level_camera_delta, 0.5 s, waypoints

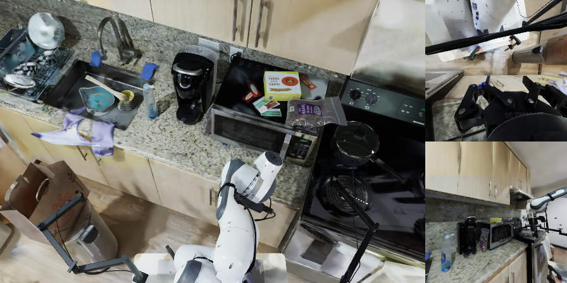R 89 1421 580, -35 93 -10, -90 -30 30, 87. Camera 1617, 0 85 53, 100 0 0

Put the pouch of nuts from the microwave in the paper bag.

R621386593531534532495
